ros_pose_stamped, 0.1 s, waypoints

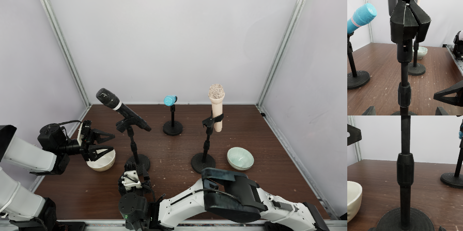R 188 150 93, 98 18 0, 18 -98 2, 59. L 248 243 175, 18 -98 -1, -98 -18 1, 59. Camera -172 6 645, 78 0 -63, 0 -100 0
right_pose: {position: {x: 0.1884, y: 0.1505, z: 0.0925}, orientation: {x: -0.703, y: -0.070, z: -0.705, w: 0.054}}
right_gripper: {position: 0.0590}
left_pose: {position: {x: 0.2483, y: 0.2432, z: 0.1753}, orientation: {x: 0.548, y: -0.450, z: 0.539, w: 0.455}}
left_gripper: {position: 0.0595}

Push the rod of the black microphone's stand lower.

finished: true
